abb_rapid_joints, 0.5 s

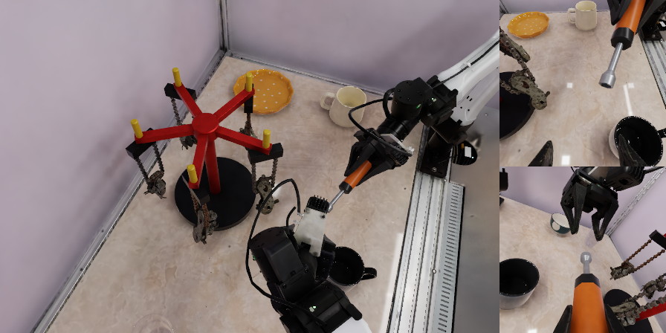R joints 52 72 41 17 -18 -37, 209 -44 240, 32 92 -24, 84 -16 51, 24. L joints -32 81 66 -32 42 37, 254 113 227, 7 -83 -55, -100 -8 -1, 54. Camera 242 413 885, 23 -50 -83, -91 -41 0
T_ROB_R: MoveAbsJ [52.4,72.5,41.2,16.9,-17.6,-36.6], vmax, fine, tool0;
T_ROB_R: g_MoveTo 23.7;
T_ROB_L: MoveAbsJ [-31.8,81.3,66.2,-32.5,41.7,37.4], vmax, fine, tool0;
T_ROB_L: g_MoveTo 54.0;

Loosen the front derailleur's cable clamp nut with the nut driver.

T_ROB_R: MoveAbsJ [49.6,65.3,37.2,9.9,-12.0,-11.7], vmax, fine, tool0;
T_ROB_R: g_MoveTo 0.0;
T_ROB_L: MoveAbsJ [-40.8,77.5,48.5,3.3,16.2,9.6], vmax, fine, tool0;
T_ROB_L: g_MoveTo 53.5;
